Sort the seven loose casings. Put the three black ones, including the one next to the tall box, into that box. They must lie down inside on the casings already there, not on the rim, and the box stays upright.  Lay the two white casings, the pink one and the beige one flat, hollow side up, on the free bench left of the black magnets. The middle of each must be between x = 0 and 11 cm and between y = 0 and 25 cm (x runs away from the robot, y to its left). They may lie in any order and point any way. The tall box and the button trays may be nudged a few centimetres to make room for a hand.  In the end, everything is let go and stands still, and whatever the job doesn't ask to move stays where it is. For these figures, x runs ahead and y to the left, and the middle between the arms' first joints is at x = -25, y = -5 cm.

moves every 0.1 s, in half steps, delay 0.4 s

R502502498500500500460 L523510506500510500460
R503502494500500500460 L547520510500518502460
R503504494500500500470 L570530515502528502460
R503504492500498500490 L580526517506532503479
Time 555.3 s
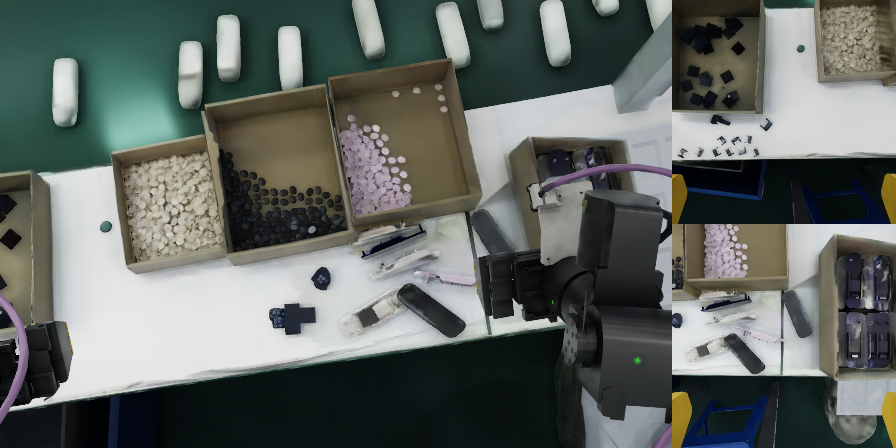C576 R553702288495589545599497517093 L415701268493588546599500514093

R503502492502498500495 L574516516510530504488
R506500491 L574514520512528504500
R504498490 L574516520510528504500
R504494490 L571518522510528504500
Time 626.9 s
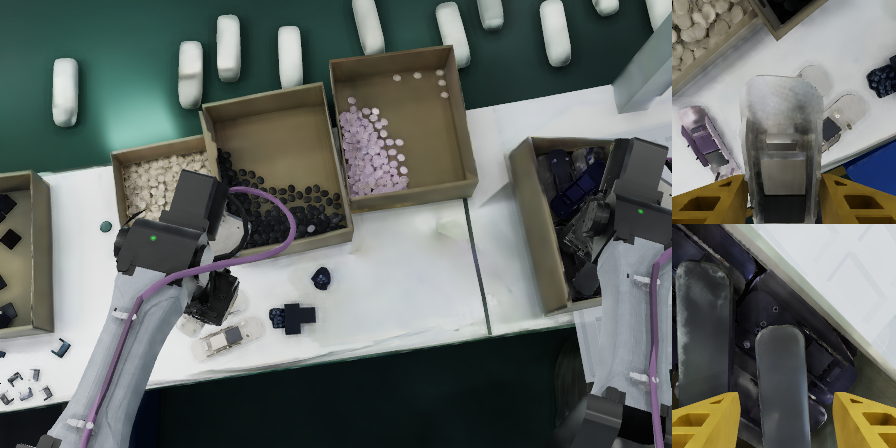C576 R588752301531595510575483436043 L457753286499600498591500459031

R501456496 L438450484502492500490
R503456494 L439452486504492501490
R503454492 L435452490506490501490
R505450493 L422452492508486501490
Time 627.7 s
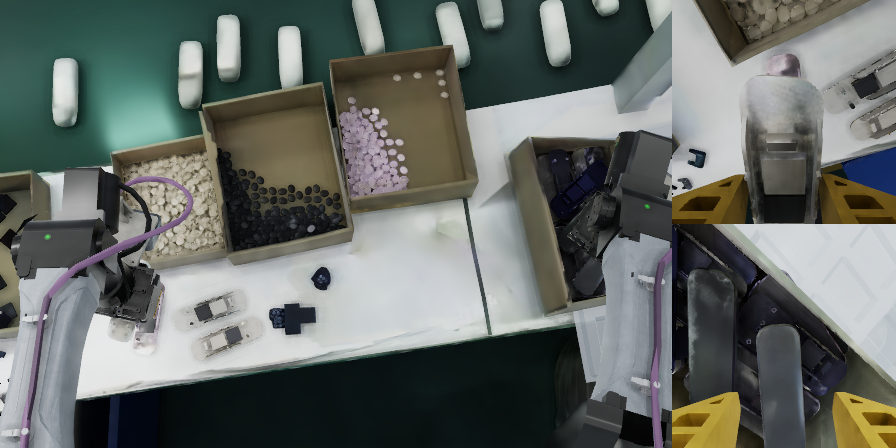C576 R589747301531595510575483436043 L432750285500600496598500481031

R506448489 L465542503508476501490
R506448491 L480556511510474504490
R506450489 L493564517510476504490
R506454489 L494548523512482504490
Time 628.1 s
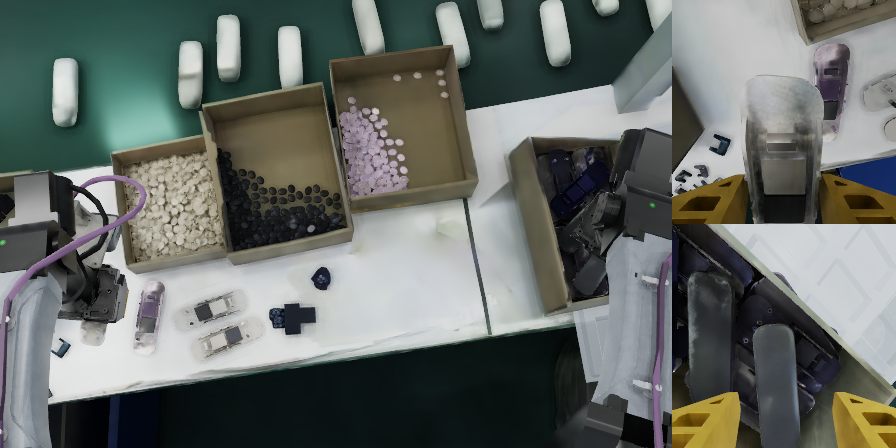C576 R589746301531595510575482436043 L423751283500600495600499491031

R504456488 L496542526512486504490
R504456490 L496534526512488504490
R501456492 L497532522510490502490
R501456492 L497528520508492501490
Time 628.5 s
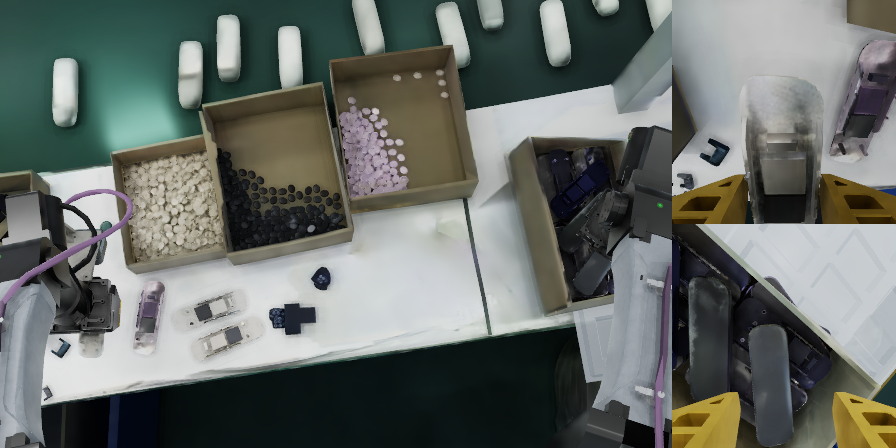C576 R590743301531595510575482436043 L420762281501600494600500504031

R501460492 L499522520508494501490
R502460490 L499516518508494501490
R502462490 L499512516506496501490
R501460492 L500512514506496501490
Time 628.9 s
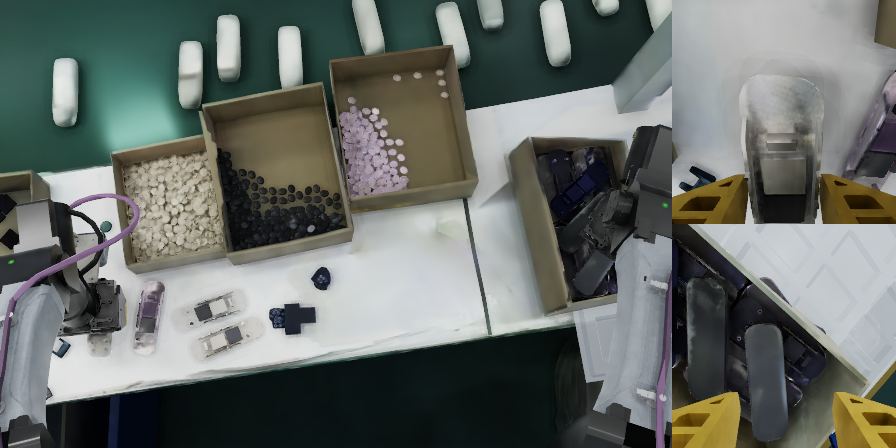C576 R591742300531595510575482436043 L419769282500600496600500510031

R501460492 L500512514
R501460494 L500512512504496501490
R501462492 L500506514
R501462492 L500500514
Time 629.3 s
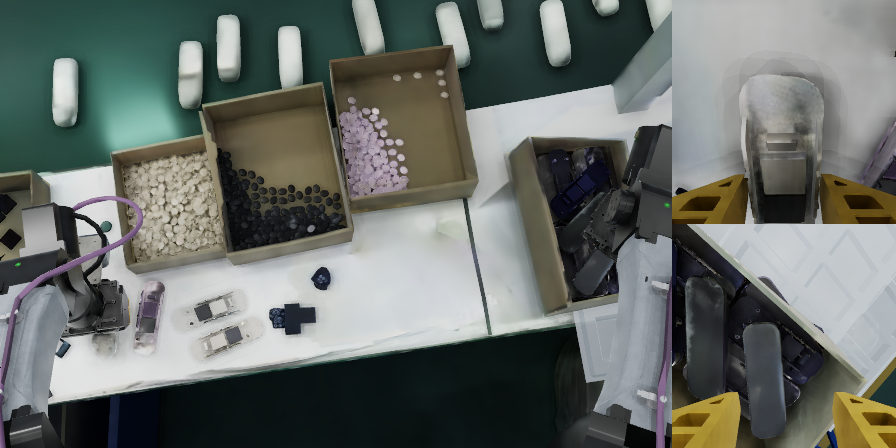C576 R591741300531595509575482436043 L419773282500600497599500513031

R501464492 L500496512
R501464494 L500494510
R501468496 L500494510
R498482498 L500494510
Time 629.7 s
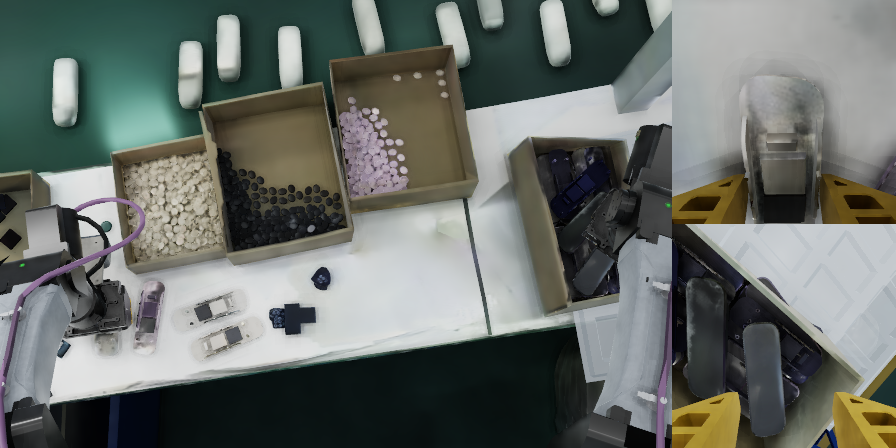C576 R591740300531595509575482436043 L419776282500600497599500514031

R496498497 L501494508
R498506498 L501494508
R498506500 L499494508
R500506500 L499494506
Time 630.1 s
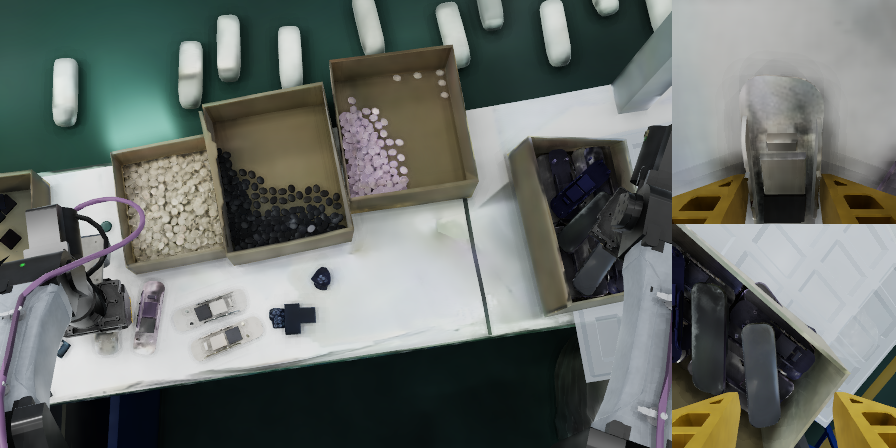C576 R591736299532594512574483435043 L419776283500600498599500515031

R500504502 L499494506
R500504500 L499494506
R500504500 L499494506
R500504500 L499496506
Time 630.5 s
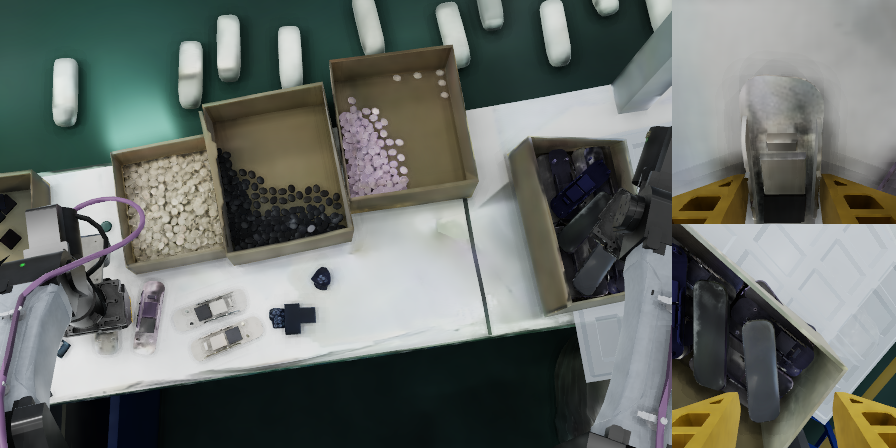C576 R591735299531594512575484436043 L419776283500600498599501515031

R500504500
R500504500
R500504500
R500504500 L500500498500500500520
R500504500 L500500498500500500520
R500504500 L500500498500500500514
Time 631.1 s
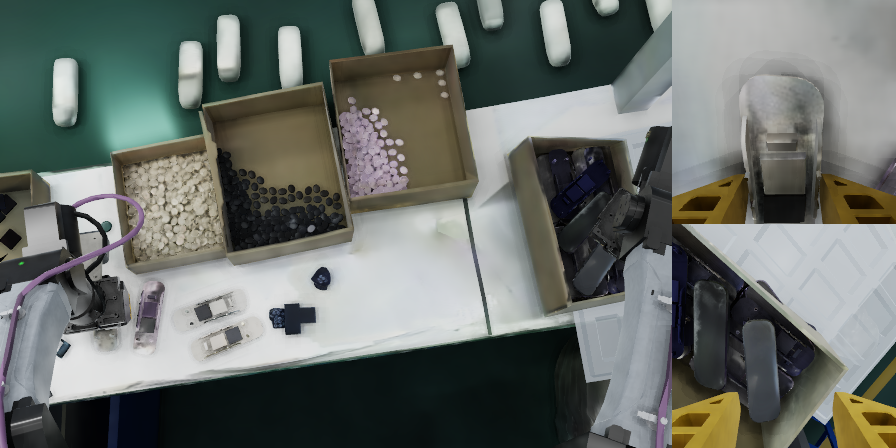C576 R591735299531594512575484436043 L419775284500600499599501515031

R500504500
R500504500
R500504500
R500504500 L500474498
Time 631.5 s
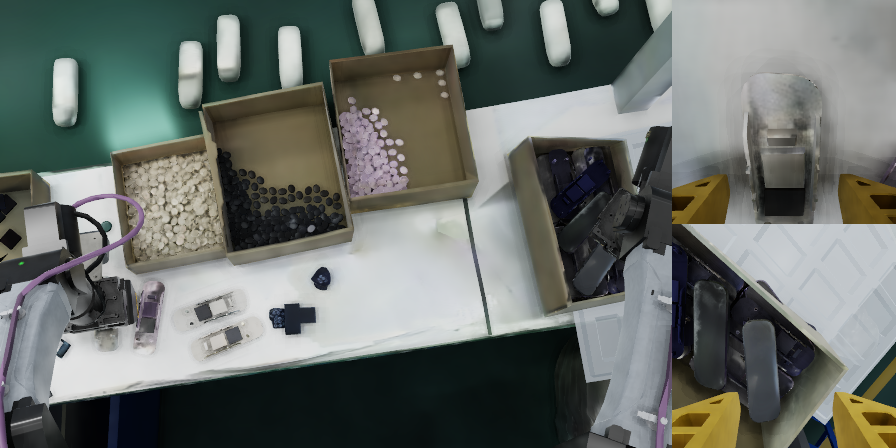C576 R591735299531594512575484436043 L419775284500600499599501515050

R500504500 L500446498
R500504500 L497404495
R500504500 L493368491
R500504500 L478350472
R500504500 L461352451
L469402442490502498500
L486448447486504496500
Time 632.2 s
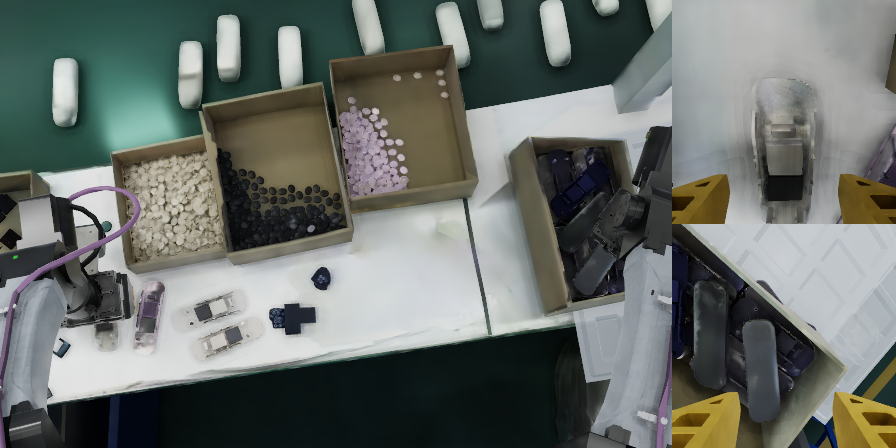C576 R591735299531594512575484436043 L419769286499600500599501515050

R500504500 L505482458486508496500
L509488471490508498500
L507488479494506499500
L505488483496504499500
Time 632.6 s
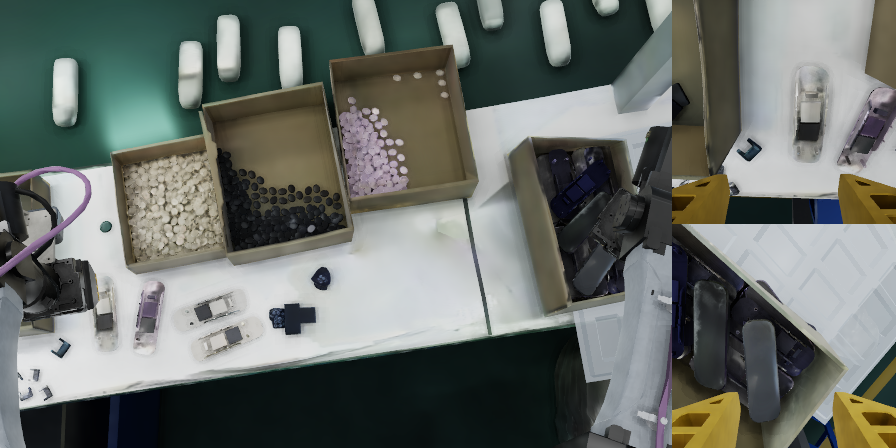C576 R591735299531594512575484436043 L412750285498600504598501518050

L504488486
L501488492
L501490496
L500492500
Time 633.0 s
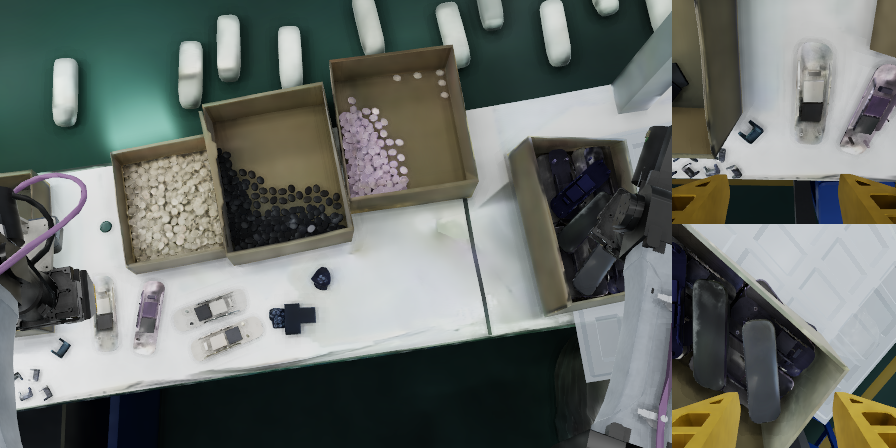C576 R591736299531594512575483436043 L413749282500600499599501517050

hold
hold
hold
hold
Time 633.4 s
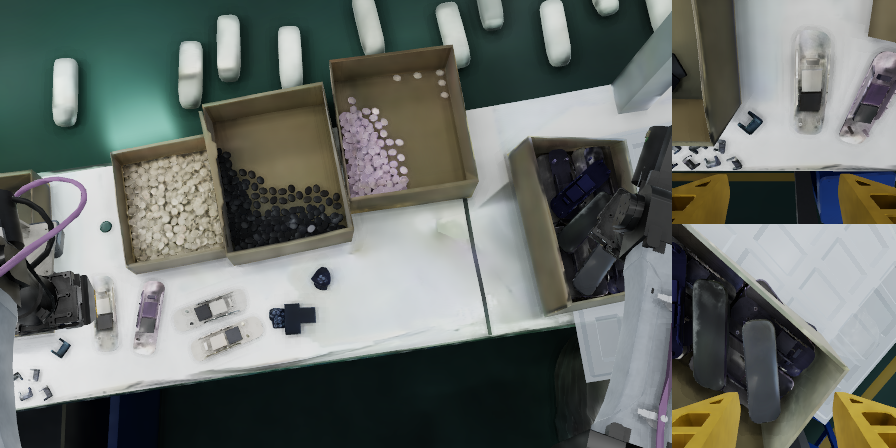C576 R591736299531594512575483436043 L413748281500600498599500516050

hold
hold
hold
hold
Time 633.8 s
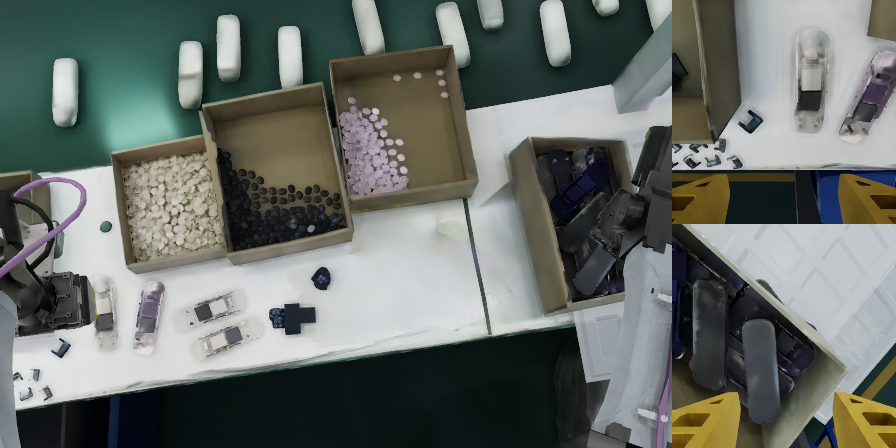C576 R591736299531594512575483436043 L413748280500600498599500515050

hold
hold
hold
hold
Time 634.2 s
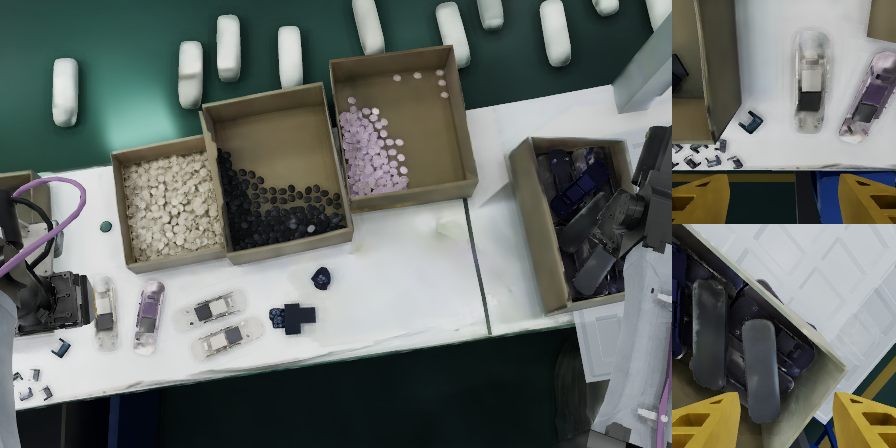C576 R591736299531594512575483436043 L413748281500600499599500515050

hold
hold
hold
hold
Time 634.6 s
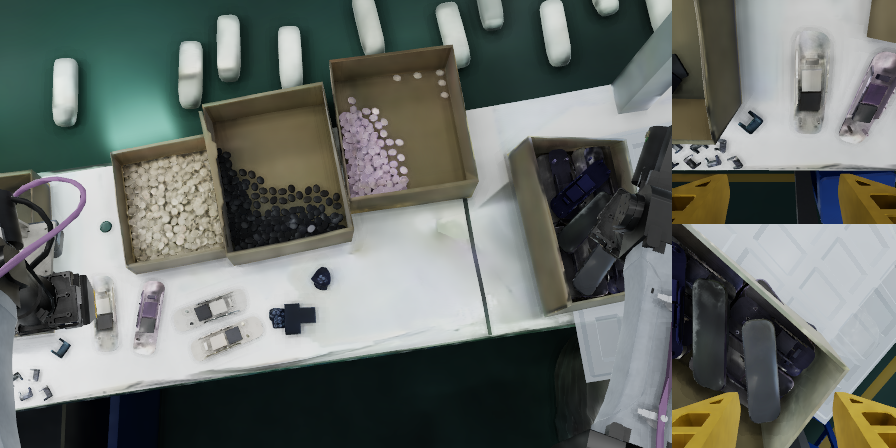C576 R591736299531594512575483436043 L413748281500600499599500515050

done
